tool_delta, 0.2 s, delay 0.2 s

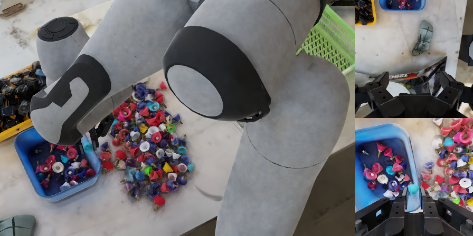R -186 998 562, 2 99 -10, 95 1 31, 19. L -432 786 397, -3 100 1, 51 2 -86, 85. Camera 1093, 0 85 53, 100 0 0

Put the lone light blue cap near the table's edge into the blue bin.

R525440502498509492481
